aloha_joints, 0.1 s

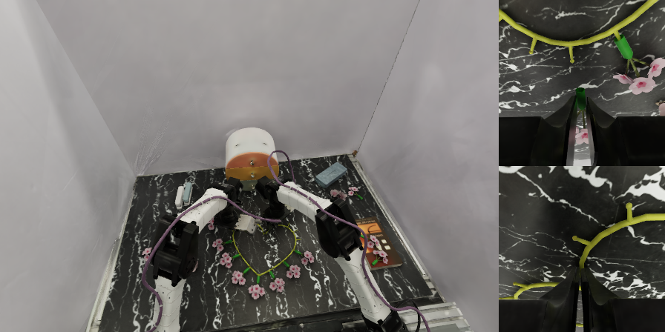R joints 30 139 118 -68 7 89, 400 -51 17, 8 -11 -99, -84 -54 -1, 5. L joints -25 125 101 -63 0 88, 403 145 53, 4 -4 -100, -91 41 -6, 9. Camera -93 58 892, 69 -4 -72, -8 -100 -3
[-0.444, 2.179, 1.757, -1.096, 0.008, 1.539, 0.10, 0.532, 2.432, 2.055, -1.181, 0.127, 1.549, 0.05]

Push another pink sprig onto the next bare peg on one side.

[-0.456, 2.182, 1.702, -1.003, -0.005, 1.582, 0.00, 0.532, 2.432, 2.055, -1.181, 0.127, 1.549, 0.00]
